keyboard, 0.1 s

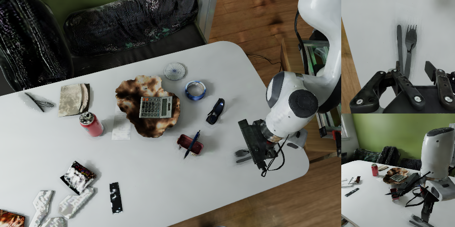R 322 806 273, 1 100 1, -24 -1 97, 54. Camera 881, 0 89 46, 100 0 0

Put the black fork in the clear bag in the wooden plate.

> x1
